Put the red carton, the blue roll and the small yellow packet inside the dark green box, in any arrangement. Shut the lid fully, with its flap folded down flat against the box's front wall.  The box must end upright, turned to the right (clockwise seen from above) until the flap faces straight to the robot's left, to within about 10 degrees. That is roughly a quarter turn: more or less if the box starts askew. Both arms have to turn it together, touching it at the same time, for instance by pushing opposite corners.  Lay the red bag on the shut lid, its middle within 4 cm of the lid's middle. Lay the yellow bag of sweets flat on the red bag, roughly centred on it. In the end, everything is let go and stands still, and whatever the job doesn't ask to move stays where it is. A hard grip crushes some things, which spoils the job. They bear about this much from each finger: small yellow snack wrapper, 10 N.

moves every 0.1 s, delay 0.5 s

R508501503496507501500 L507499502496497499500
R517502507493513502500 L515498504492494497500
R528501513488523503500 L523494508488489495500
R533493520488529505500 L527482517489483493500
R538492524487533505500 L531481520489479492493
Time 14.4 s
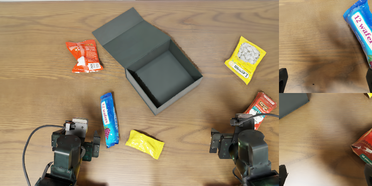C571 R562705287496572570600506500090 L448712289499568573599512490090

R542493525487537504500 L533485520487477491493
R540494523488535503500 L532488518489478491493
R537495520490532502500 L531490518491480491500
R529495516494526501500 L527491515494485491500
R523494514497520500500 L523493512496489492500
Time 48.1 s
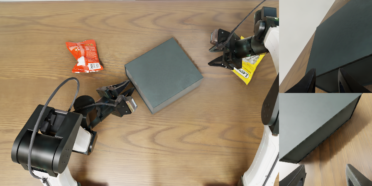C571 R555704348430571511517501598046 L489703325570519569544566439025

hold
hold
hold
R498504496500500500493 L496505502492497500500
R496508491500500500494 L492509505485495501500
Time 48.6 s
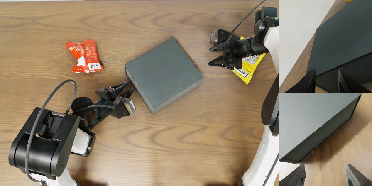C571 R555704348430571511517501598046 L488703324571518568543566438025

R493511487500500500486 L488508512479491501492
R491508486501500500488 L487504522476488500492
R490505488503501499483 L488502530473486500490
R490505490503501499488 L489503533472485500493
R489508491501501500485 L492505534472484501494
R489511493501501500490 L495508534472484501500
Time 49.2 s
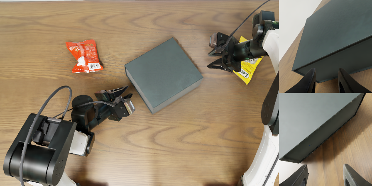C571 R554710345430571509517504598035 L486710321568536564542553426020

R489509495501501500487 L499512533475486501492
R488506496500500500492 L502516530478487501495
R487500495 L506512528486490501500
R486498493 L509507528492493501500
R486496486 L510505528496495500500
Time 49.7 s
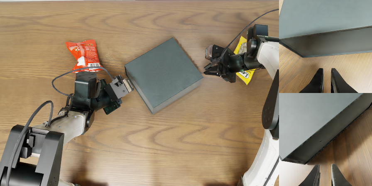C571 R552718340430571511518503598004 L482716329555569547554513417003

R487491483 L512504529498497500500
R488488479 L511504531
R487489474 L512504534
R483491470 L514504536
R480493469 L518503537
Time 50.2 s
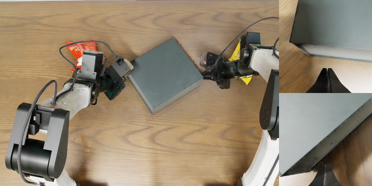C571 R548723336430571510518504598000 L483719338551576540562500421000

R480493471 L519502534
R482493474 L519502530
R490491484 L513501519
R497490493 L507501510
R504488514 L499499490
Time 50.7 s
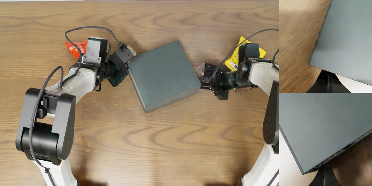C571 R546721326431571512519502598000 L485719349549578540563500423000

R509487530 L494497475
R509487557505499500500 L494495451
R507492569504499500500 L495487441
R503495574503500500500 L497484435503501499500
R501495576503500500500 L499486432
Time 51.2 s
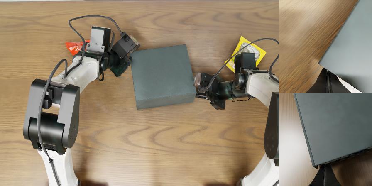C571 R543720319431572509519505598000 L486719354548578540563500423000

R499495576505502500500 L502490433
R498496576506504500500 L504493435
R489499563505505500500 L512499450
R480503551503505500500 L520504463
R469509528499503500500 L530511486499497500500
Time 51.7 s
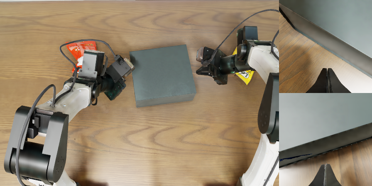C571 R547716350431571513519501598000 L482716324549578539562499422000

R463513513497501500500 L534516502498495501500
R466513499495499500500 L530517515498494501500
R472512492494498499500 L525515522498494502500
R487509486495498499500 L513504530500495501500
R499508481495498499500 L505499530501496500500
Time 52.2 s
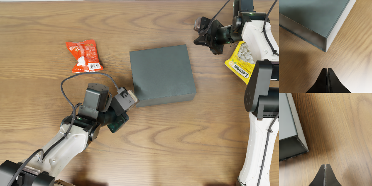C571 R543716371431570520522494597000 L488715306552576539559501419000

R509506475496498499500 L495498529501497500500
R514499471 L488500528
R515496468 L485499534
R513491469502497499500 L485497538504499501500
R509489469503497500500 L489495539504501500500
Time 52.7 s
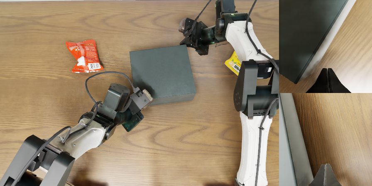C571 R534720367430570513519500598000 L497720311550578538561499421000

R507489470503497500500 L492494540505502500500
R504489469503497500500 L495493543505502499500
R502489469503497501500 L498492543505503499500
R499489469503497501500 L501492543504503499500
R497489469503497501500 L504493542504503498500
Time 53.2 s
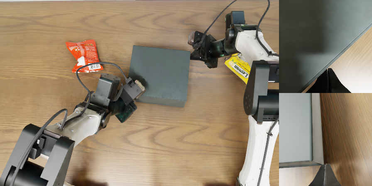C571 R543723355431572511520504598000 L489722318548579537564497423000

R495490469503497502500 L507493541504503498500
R493490470503497502500 L510494540504504498500
R490491470503497502500 L512495539503504498500
R488491471503498502500 L514496538503503498500
R485490472503498502500 L517497537503503497500
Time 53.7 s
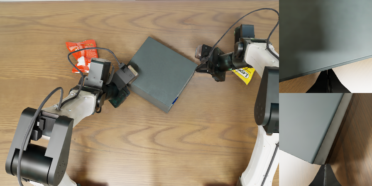C571 R547722342432572511520504598000 L484722331547580538565498424000

R482491471502498502500 L518498535502503497500
R480492474 L519499531501503498500
R480492477 L520499528501503498500
R482492484 L519500521501503498500
R485492489 L519501516501503498500
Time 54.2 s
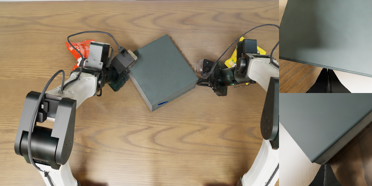C571 R546722330432572512519502598000 L485721345547579540565500424000

R488492494 L517502510501503498500
R490492497 L516503507500503498500
R493492500 L516503505500503498500
R495491502 L516503504500503498500
R495492502 L516503504500503498500
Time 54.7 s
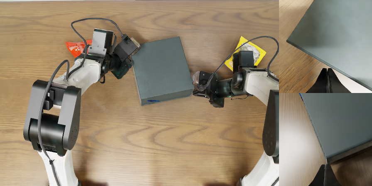C571 R542722321431572511518502598000 L487720354547578541565501424000

R496493502 L516503504500503498500
R497496501 L513503502
R497497501 L511503499
R498498501 L509502498
R498498501 L508501497
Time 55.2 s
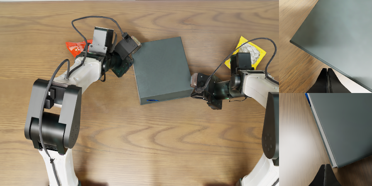C571 R540721320431571511518502598000 L488719355547578541565501424000

R498498501 L507501497
R498498501 L506501497
R498498501 L506501497
R499499501 L504501497
R499499501 L504500497
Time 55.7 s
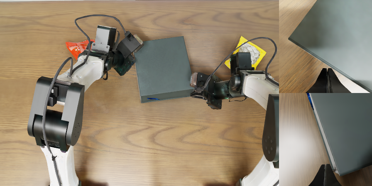C571 R540720320431571511518503598000 L489720357548578541564501423000

R499499501 L504501497
R499499501 L504501497
R499499501 L504500497
L504501497
L504501497
L504500497
L503500498
L502500498
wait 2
L497500501
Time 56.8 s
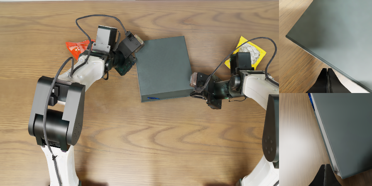C571 R540720320431571511518502598000 L490720356548578540564501423000

R506502502 L488500505501496502500
R506502502 L482500508501494504500
R506502501 L482501508501494504500
R504502501 L483500508501495504500
R504502501 L486501506501495504500
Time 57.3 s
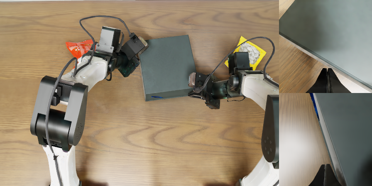C571 R538719320429570510516502599000 L495720354554576536559497419000

R504502501 L487500506501495504500
R504502501 L489500505501496503500
R504502501 L493499504501498502500
R504502501 L496499502
R503501501 L499498501
R502501501 L500498500
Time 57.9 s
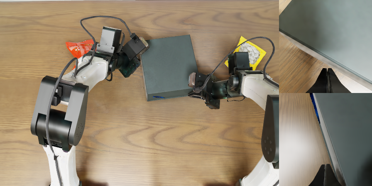C571 R538719320429570510516502599000 L493721355551577538561498421000

L501498500
L501498500
L501497500
R507500499 L501498501
R514500498 L501498502
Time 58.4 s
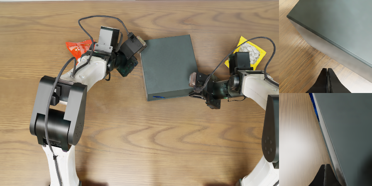C571 R539719320430570511517502599000 L492721355549578539563499422000

R522499498 L501498503
R525499497 L501498504
R525500502501497501500 L502497506
R523502507501496501500 L502497508
R513506514501496502500 L502498509
R505509517500496502500 L502500508
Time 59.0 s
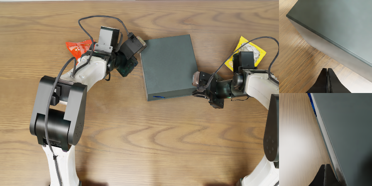C571 R544719321431572512520502598000 L492721355549578538563499422000

R493510517498497502500 L502503507
R485510516497497503500 L502505506
R479510509496498503500 L504507506
R474510502495499503500 L505508505
R475510495494500503500 L508508506
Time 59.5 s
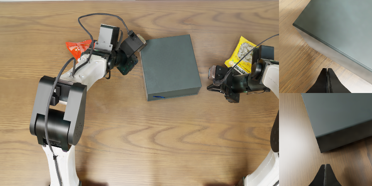C571 R555717327432572514519499598000 L492719357550577540563500422000

R479510492494500503500 L510507506
R482511487494500503500 L510507507
R483511483494500503500 L510507508
R484510480493500503500 L510508508
R485507480494500503500 L511508507
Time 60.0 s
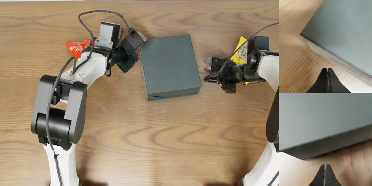C571 R551717333432572515517496598000 L493718359550577540563500422000

R486503484496500502500 L510509504
R487501485497499502500 L509508503
R488500488497499502500 L508508501
R488501488497499503500 L508508501
R488501488497499503500 L508508500
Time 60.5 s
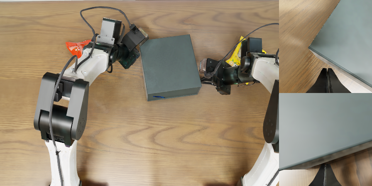C571 R548719331432572513518499598000 L494718362550577540563501422000

R488501488497499503500 L508508500
R488501488497499503500 L508506499
R488501490497498503500 L507504498
R490501493497498503500 L506502498
R492500495498499503500 L506501497
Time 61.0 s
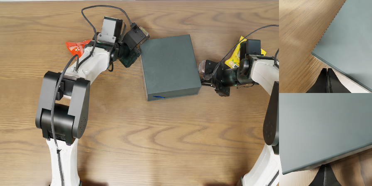C571 R548719331433573514519498598000 L494719363549577541563501423000

R494500497499499503500 L506500497
R495500497499499503500 L506500497
R496499499 L505499498
R497499500 L505499498
R497499500 L505499498
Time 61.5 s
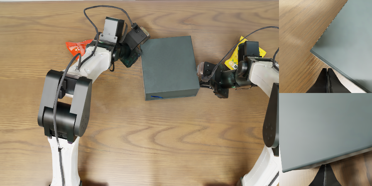C571 R546720329433573513518500598000 L495720364548578540564501423000

L504499497
L504499497
L504500498
L504500498
L503499498
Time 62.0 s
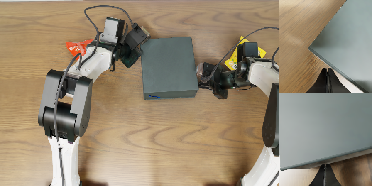C571 R545720328431572512518501598000 L495720364548578540564501423000

L503500498
L503500498
L502500499
L502500499
L502500499
L502500499
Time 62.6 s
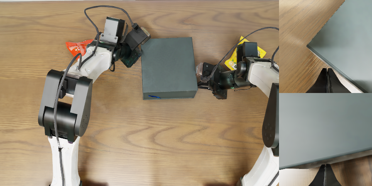C571 R545719328431571511518501598000 L495720363548578540563500423000

L502500499
L502500499
hold
L502500499
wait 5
R510497501 L493499500
R518494501 L487498500
R530485503501501499500 L478493500
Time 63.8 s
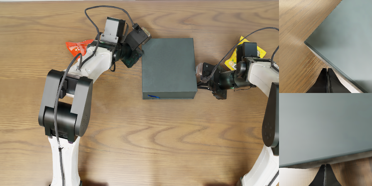C571 R545720328430571511517502598000 L496720363549578539563500422000

R540476505502503499500 L466490502501498502500
R546472509502509497514 L455480504502495504500
R546471510502514495507 L446469507503493505500
R541474512499524493507 L439460510504487507514
R538474515497532492500 L435454515506483508508
